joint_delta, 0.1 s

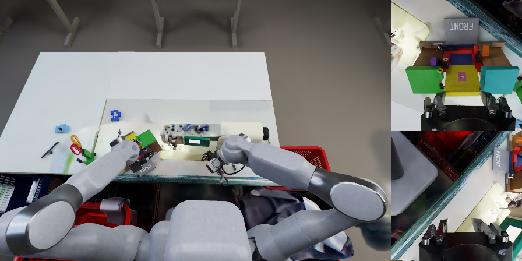R joints -91 -52 71 123 49 -5 -47, 345 -41 208, 9 33 -94, 70 66 29, 45. L joints 70 68 -30 -126 -15 -3 34, 430 333 209, 41 27 -87, -57 82 -2, 65. Camera 59 -20 1171, 43 3 -90, 2 -100 -2

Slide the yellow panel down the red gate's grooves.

R500500500500500500500501 L507498502497504507495459
